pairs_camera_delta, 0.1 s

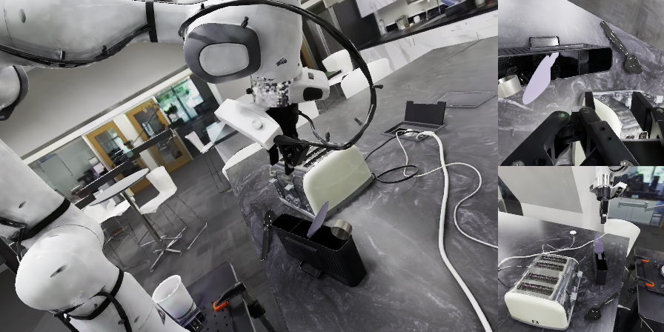R 73 -3 592, 13 72 68, -64 -46 61, 43. Camera 522, -47 -83 -30

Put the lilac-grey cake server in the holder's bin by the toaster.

position x=+46 y=+6 z=-26 rotation rx=+0.6 ry=-3.5 rz=+3.6 grip=-1
